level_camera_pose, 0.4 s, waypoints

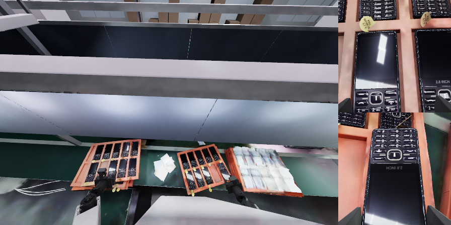R 481 921 66, -1 62 78, 95 -25 20, 55. L -418 823 83, -7 71 70, 100 3 7, 69. Base. Camera 1005, 1 78 62, 100 -1 0
R620730266499562578595475520055 L396706271493571570600503507069 B500500500

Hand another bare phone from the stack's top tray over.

R621732267500562578595475520050 L392708269491571570599504510070
